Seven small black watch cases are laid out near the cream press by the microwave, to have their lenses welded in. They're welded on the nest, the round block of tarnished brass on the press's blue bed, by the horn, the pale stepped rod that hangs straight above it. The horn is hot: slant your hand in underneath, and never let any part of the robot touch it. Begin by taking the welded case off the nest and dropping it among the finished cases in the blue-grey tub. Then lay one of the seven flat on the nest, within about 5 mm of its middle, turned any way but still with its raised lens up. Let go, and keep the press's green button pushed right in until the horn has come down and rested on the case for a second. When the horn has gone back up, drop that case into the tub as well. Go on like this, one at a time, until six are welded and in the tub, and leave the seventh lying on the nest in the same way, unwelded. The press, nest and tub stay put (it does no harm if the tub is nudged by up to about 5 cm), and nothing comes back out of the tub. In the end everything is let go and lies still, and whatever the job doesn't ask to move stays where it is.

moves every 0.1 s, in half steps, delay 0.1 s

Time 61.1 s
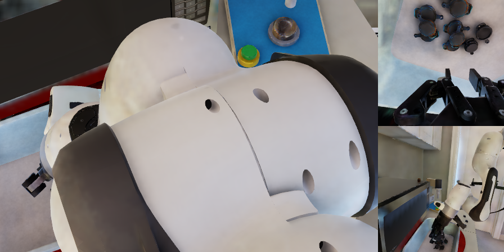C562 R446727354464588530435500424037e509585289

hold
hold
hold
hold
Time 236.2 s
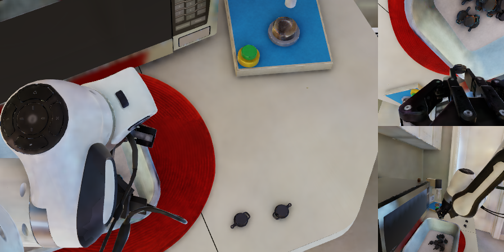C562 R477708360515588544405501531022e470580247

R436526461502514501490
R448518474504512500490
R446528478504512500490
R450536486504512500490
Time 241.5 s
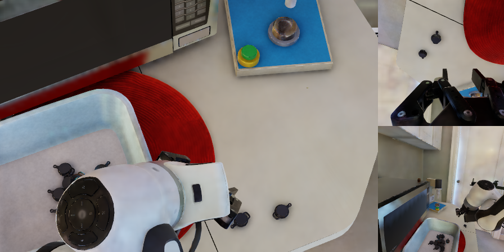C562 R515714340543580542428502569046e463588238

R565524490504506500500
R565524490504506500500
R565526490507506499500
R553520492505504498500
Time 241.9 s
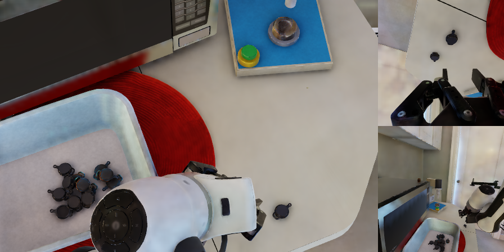C562 R525720338545579541431502573046e466589249

R548516494505502498500
R540514497506500496500
R535512499504500495500
R532512500
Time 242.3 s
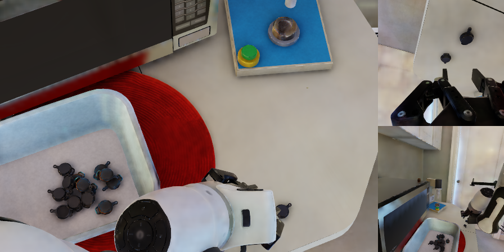C562 R532724336547579540434501576046e469591256

R527508503504498495500
R519506506505498498500
R517506505
R517506505
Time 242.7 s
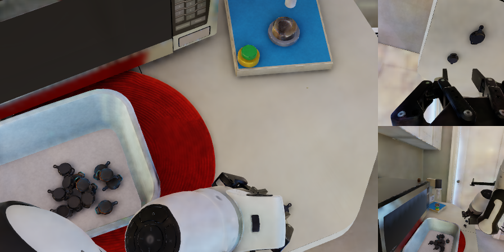C562 R536726336549578540436501577046e470592260

R519506506503498497500e511510522
R519506506e508512518
R515502506
R511498505505498498500
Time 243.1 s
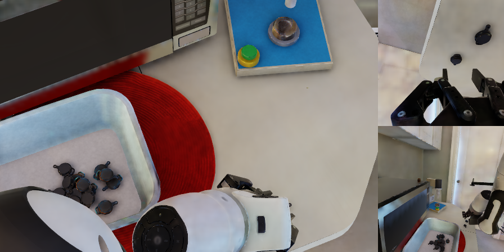C562 R537727336549578539436502577046e471593262

R510494506505498498500
R508492506505498498500
R508492508505498498500
R508492508505498498500
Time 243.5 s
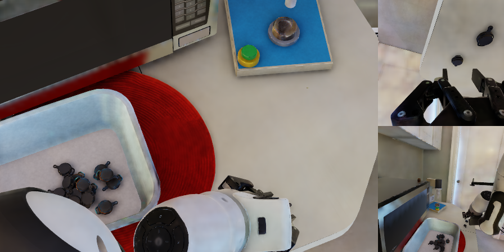C562 R538728336549578539436502576046e471594262

R507494505
R506496500
hold
R500502496
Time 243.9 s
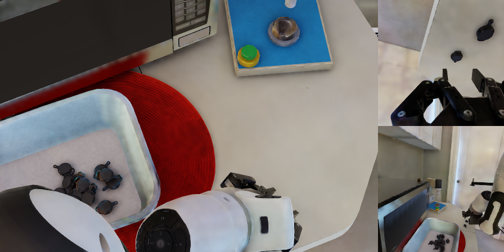C562 R539727337550576541435501576046e471594263

R498502495
R498502495
hold
hold
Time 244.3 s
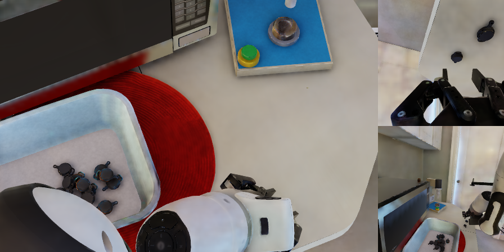C562 R539727337549576542435501576046e472595263

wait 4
R504510506
R507522514
R510530517
R512536522
R509530521
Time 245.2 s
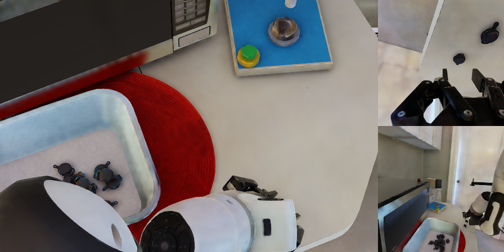C562 R540729336549577541435502576046e473595265

R505530519
R502530516
R498524514
R497524512
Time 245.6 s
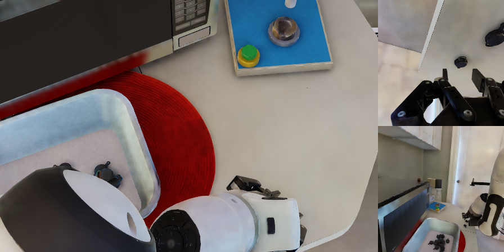C562 R541732338549577541435502576046e474598268

R500526511
R498522510
R501522509e492528499
R501520507
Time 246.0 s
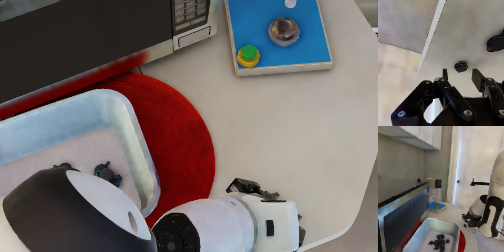C562 R541734338549577541435502576046e474600268

R501518507
R506514507
R505510509
R502508512
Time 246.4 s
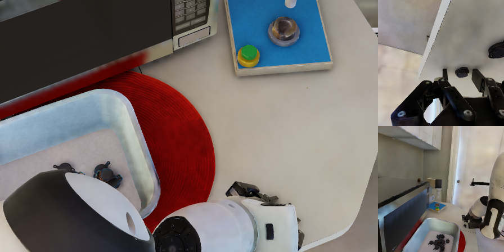C562 R541736337549577541435501576046e474601269

R500508511
R500508511
R500508511
R500508511
R501508509
R501506507
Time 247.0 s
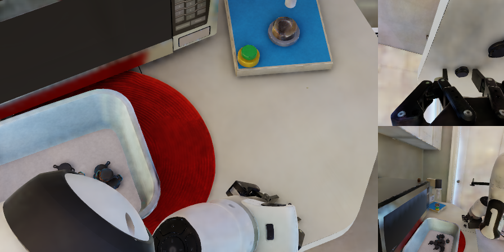C562 R541736338549577541435501576046e473602269

R500506504
R498506499
R498506499
R497506497
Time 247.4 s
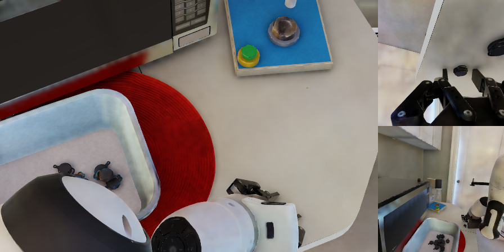C562 R542736339549576542435500576046e473603269

R497506497
R497506497
R497506497
R497506497
R499504497
R501500498
R501498498497502501491
R501498498497502501491
R502498496497502501486
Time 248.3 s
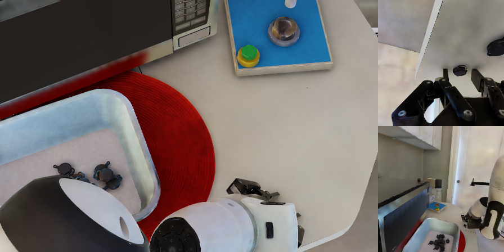C562 R541736339549576543435500576040e473603268

R505500493497502501493
R505500493497502501478
R503500493497502501484
R503500493497502501487
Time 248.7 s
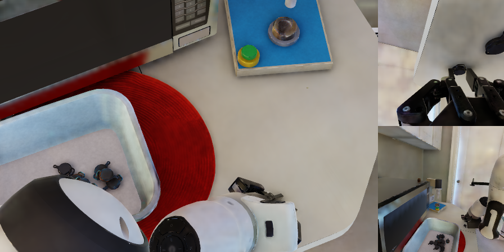C562 R542736340549576543435500576025e473603268

R501500492497502501492
R501500492497502501492
R501500492497502501492
R501500492
R501500492
R501500492
R501500492
R503486499497500501490
R503470503497498501490
R502446520497494501490
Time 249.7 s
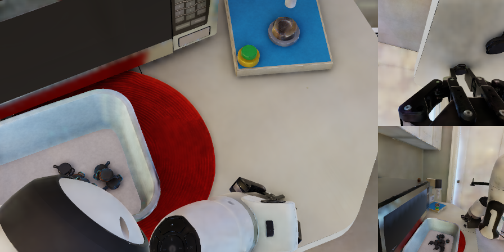C562 R542736340549576543435500576022e473603269

R501422535497488501490
R498416558499482502490
R495420574499478502490e547422524
R496432576499476502490e551434530
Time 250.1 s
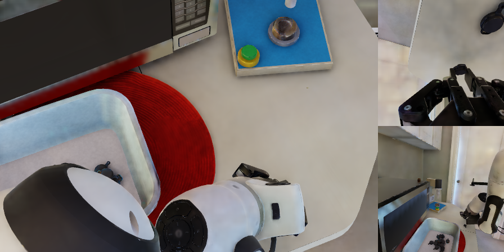C562 R543730345548575545431501572022e475599270

R499444586500474500490
R498456594502472501490
R494462604504470500490
R494466614506468500490
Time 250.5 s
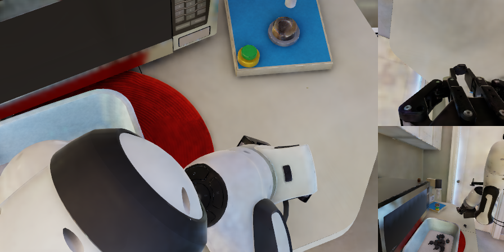C562 R544725356543577548424502565022e482594275

R494464619507466499490
R494464619507466499490
R491464620507466499490
R490466619507466499490
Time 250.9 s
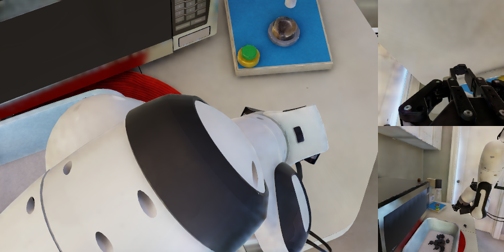C562 R545723370537576553417502555022e490593282

R486468618508466501490
R486468618508466501490
R486468618508466501490
R488468618509466499490
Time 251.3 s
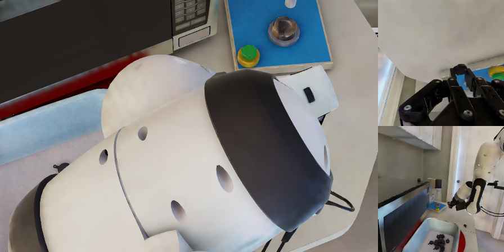C562 R546721385529576558410502543022e500594288

R486468618509466499490
R486470618509466499490
R487476605507470499490
R488484601507472499490
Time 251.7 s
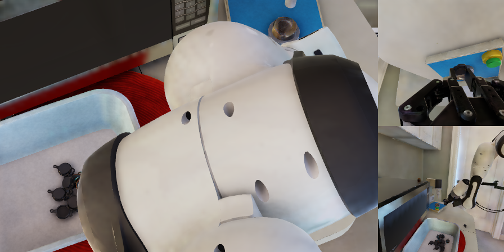C562 R546718400521575563405501531022e511594293

R491492600505476498490
R491506596505480498490
R491514589505484498490
R489514569505488498490
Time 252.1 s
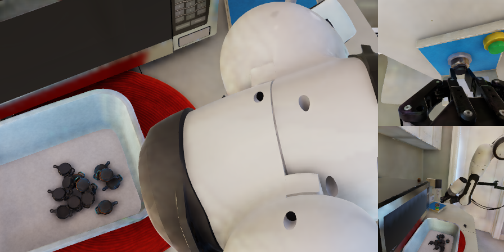C562 R547716411515575565403500522022e521597296

R487520562504490500490
R486520555504492500490
R487518553503492499490
R488512545503492497490
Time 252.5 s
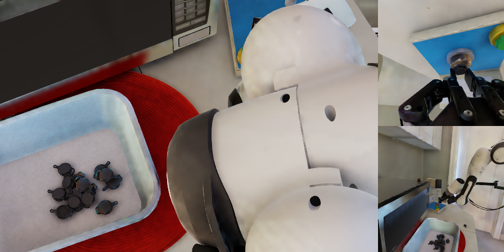C562 R547719418514574565402500521022e526602298

R489510541503492497490
R487510536505492498490
R487510531504492500490
R486510529503494499490
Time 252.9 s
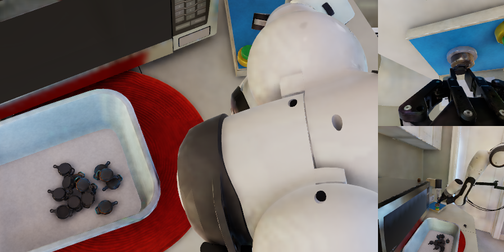C562 R548721421514574566402500520022e527606299

R487510527503494499490
R487510527503494499490
R486510524503494499490
R485508520503494499490
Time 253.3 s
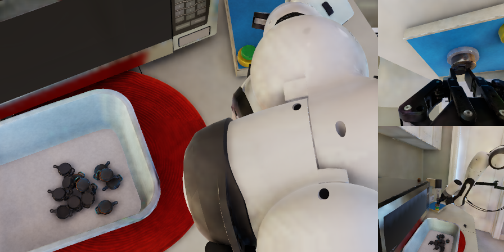C562 R548723423514574566402500520022e528609300

R486504518504492500490
R485500515504492500490
R485498515504494500490
R483496515503494499490
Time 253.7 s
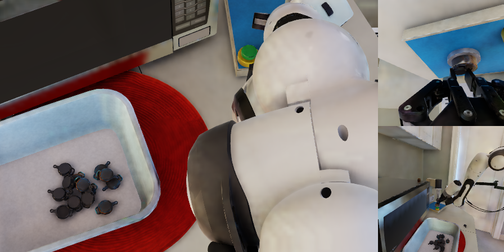C562 R549724424514574566402500520022e529610300

R481496514503494499490
R485498511503494499490
R492500508
hold
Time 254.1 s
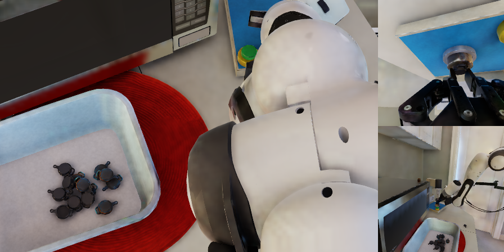C562 R546724425512574566402501518022e529611300

hold
hold
hold
hold
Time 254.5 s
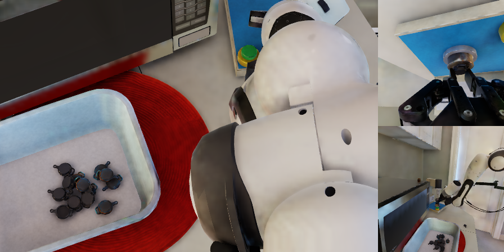C562 R547724426512573567401501517022e530612300

hold
hold
hold
hold
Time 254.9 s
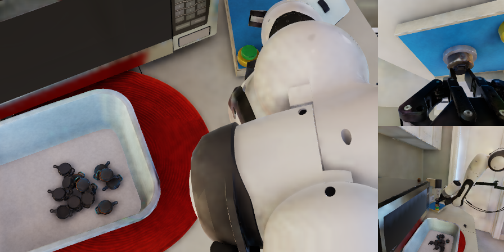C562 R547724426512573567402500517022e530612300

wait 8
R499500497500500500515
R499500497500500500515
R500500496500500500515
R502500496500500500507
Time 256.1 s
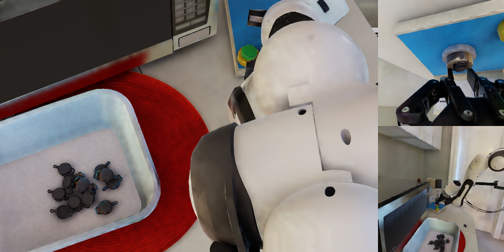C562 R546724426512573567401500517034e530612300

R502500496
hold
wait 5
R499490491
R498480484
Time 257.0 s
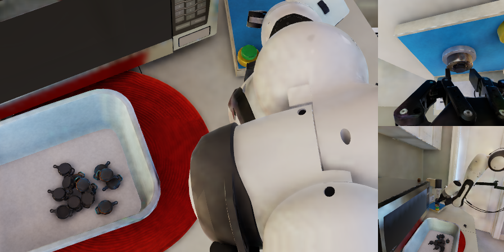C562 R547724426512573567401500517037e529611300

R495472470496500500500
R493464458493502501500
R482458443488498502500
R475452429484494502500
